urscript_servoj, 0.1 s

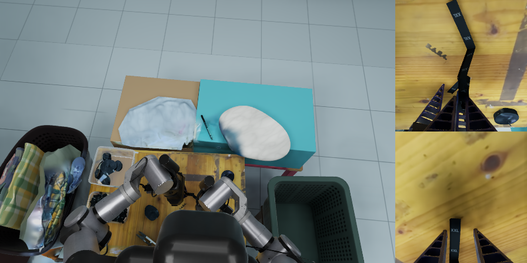R joints -28 -15 39 -96 -24 87 77, 308 -25 14, 7 12 -99, -88 48 -1, 30. L joints -36 29 -37 -100 50 87 -51, 328 43 78, 1 -26 -96, 100 1 1, 11. Camera 45 -21 1286, 42 2 -91, 6 -100 0
servoj([-0.4803, -0.2582, 0.6764, -1.6683, -0.4184, 1.5138, 1.3370]) # right
rq_move(180) # right
servoj([-0.6297, 0.5113, -0.6413, -1.7472, 0.8805, 1.5187, -0.8959]) # left
rq_move(227) # left

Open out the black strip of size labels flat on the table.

servoj([-0.4809, -0.2590, 0.6765, -1.6692, -0.4216, 1.5121, 1.3365]) # right
rq_move(192) # right
rq_move(255) # left
